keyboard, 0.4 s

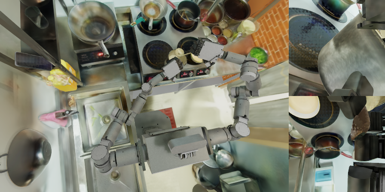R 426 722 477, 18 73 65, 78 30 -55, 0, tips -62 -83 120, -60 -94 119, -31 -91 90, -6 -90 63. L 312 920 436, 6 90 42, 47 -40 79, 0, tips -57 103 102, -55 108 108, -26 117 109, -11 105 31. Camera 1399, 10 97 21, 100 -10 0

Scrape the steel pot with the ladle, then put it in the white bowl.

R> d6 r22 s3 i1 j1 L> r14 s4
